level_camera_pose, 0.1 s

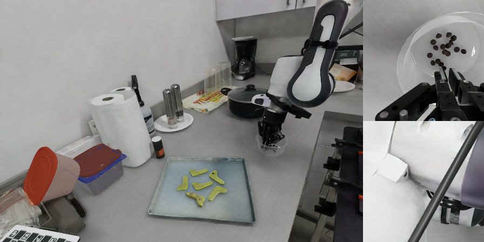R 272 463 605, -19 98 -4, 22 0 -97, 12. Camera 488, -6 45 89, 99 13 0
R568616401481598496522500403012

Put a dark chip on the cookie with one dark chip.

R568618401481598495522500402012
